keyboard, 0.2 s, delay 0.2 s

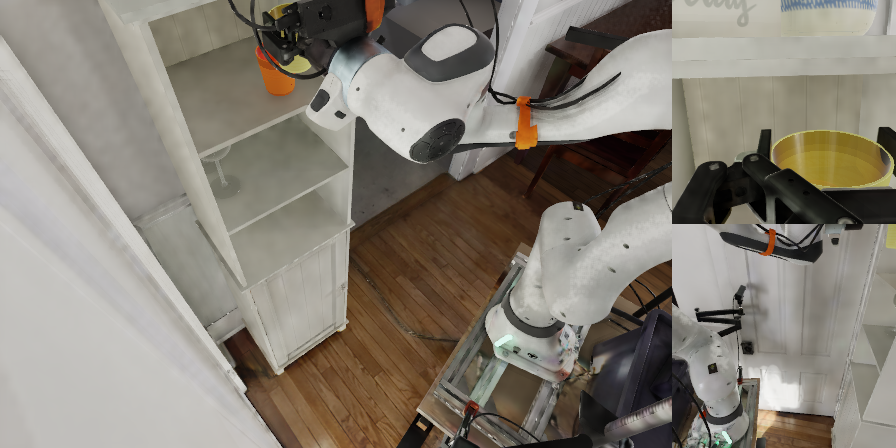R -74 323 641, -58 -2 82, 82 1 58, 77. Camera 1385, 0 81 59, 100 0 0

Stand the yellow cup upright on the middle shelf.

> d8 f23 s9 k1 x40
